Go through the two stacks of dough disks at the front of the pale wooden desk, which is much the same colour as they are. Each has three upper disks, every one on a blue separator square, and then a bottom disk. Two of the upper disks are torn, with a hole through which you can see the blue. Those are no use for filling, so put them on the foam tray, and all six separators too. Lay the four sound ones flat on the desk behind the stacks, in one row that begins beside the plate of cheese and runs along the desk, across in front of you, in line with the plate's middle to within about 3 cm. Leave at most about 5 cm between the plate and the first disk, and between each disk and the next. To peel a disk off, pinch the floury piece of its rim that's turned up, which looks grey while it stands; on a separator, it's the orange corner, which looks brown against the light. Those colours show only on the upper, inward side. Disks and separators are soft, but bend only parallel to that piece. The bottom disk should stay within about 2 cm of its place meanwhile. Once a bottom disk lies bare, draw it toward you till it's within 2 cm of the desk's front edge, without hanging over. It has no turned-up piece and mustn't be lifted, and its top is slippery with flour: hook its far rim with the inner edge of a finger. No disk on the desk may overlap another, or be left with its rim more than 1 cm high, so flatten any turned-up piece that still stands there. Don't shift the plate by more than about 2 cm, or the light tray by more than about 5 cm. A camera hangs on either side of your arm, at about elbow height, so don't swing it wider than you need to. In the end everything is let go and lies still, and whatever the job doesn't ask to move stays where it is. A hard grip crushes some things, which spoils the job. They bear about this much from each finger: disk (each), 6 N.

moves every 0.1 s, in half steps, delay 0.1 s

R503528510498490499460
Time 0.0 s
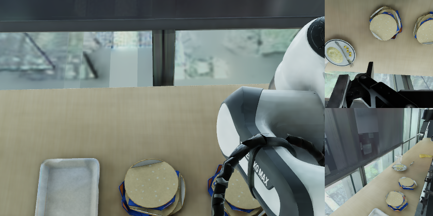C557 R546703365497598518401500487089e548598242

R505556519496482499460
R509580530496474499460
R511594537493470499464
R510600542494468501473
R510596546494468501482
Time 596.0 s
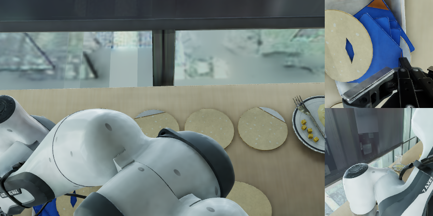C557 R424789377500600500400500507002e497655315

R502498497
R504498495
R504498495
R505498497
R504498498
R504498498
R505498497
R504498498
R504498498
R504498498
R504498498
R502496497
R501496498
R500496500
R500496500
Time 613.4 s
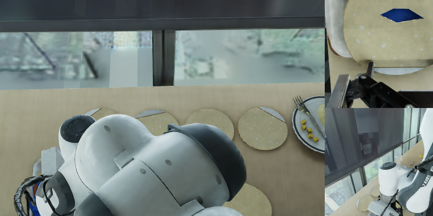C557 R457801375498600501485499599089e499647312

R505498494498506496500
R505498494498506496500
R504498495498506496500
R502498497
R501496498
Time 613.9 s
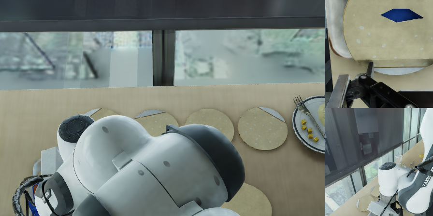C557 R458801374499600500487500599089e498647312

hold
hold
hold
hold
hold
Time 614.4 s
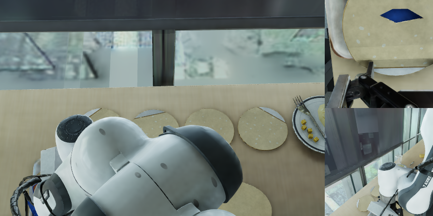C557 R458801374500600500488500599089e498647312

hold
hold
hold
hold
hold
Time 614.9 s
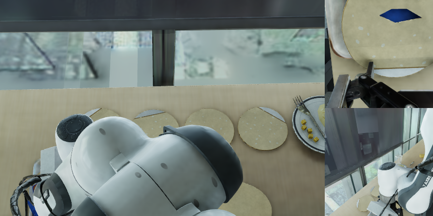C557 R458801374500600500488500599089e498647312

hold
hold
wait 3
R502478497
R504456498
R495438496
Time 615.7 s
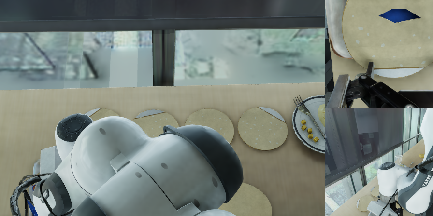C557 R458800374500600500488500599089e498646311

R486428492
R489444488
R494466488
R502488488
R507502491
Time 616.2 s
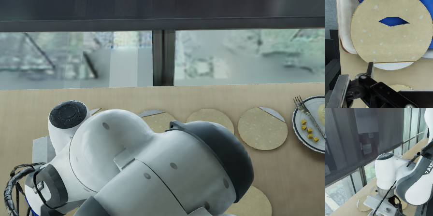C557 R455790374499600499488500599089e500640309

R508504493
R505504497
hold
hold
hold
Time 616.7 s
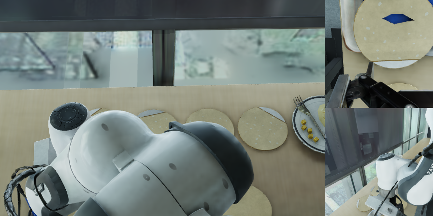C557 R456790373500600499488501599089e499639308

hold
hold
hold
hold
hold
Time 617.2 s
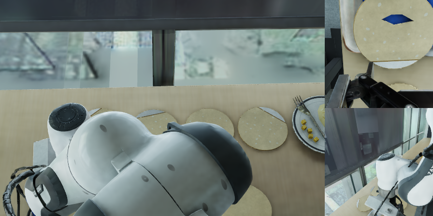C557 R456790373500600500488500599089e499639308

hold
hold
R484500498500500500460
R473500496500500500460
R464502494500500500460
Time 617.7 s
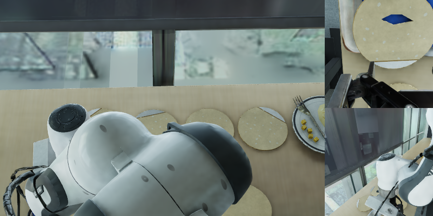C557 R456790373500600500488500599081e499639308

R461502497500500500460
R469504501498500499460
R475508503498500499466
R478514505498500499475
R481518505497500498484
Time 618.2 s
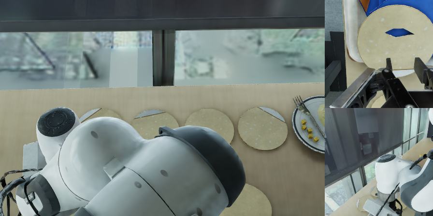C557 R451789372500600501488499599035e497639306

R478522505497500498494
R478524505
R481522505
R486520504
R491518505
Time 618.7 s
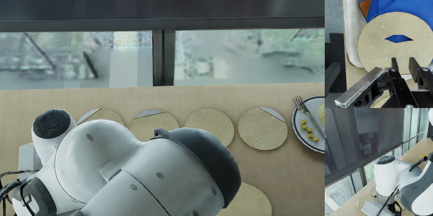C557 R448790371499600502488498599024e496640306

R492516507
R492516507
R492516507
R492514507
R495512506
